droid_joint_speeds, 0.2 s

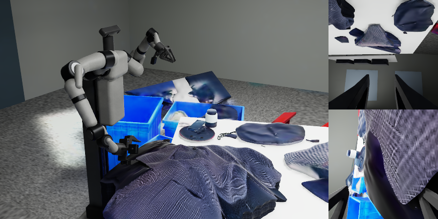R joints -31 93 -72 -95 102 9 -59, 304 -335 185, 52 77 -37, 13 -51 -85, 89. L joints 40 72 118 -140 20 -68 -84, 277 250 509, 77 -1 -64, 0 100 -2, 32. Camera 923 -1648 927, -33 88 -34, 94 35 0

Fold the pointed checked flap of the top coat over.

[-0.10, 0.09, -0.06, -0.17, 0.02, 0.02, 0.07, 0.01, 0.00, 0.00, 0.00, 0.00, 0.00, 0.00, 0.00, 0.65]
